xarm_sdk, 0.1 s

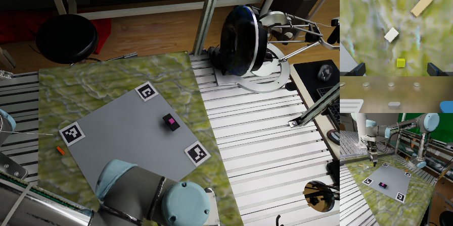R 560 -229 43, 0 0 -100, -11 -99 0, 110. Camera 494 -272 812, 16 44 -88, 97 -22 7
arm.set_servo_cartesian([559.9, -228.9, 43.4, -179.7, 0.2, -6.1])
arm.set_gripper_position(850)

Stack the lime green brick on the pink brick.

arm.set_servo_cartesian([557.1, -238.6, 34.3, -179.8, 0.1, -6.1])
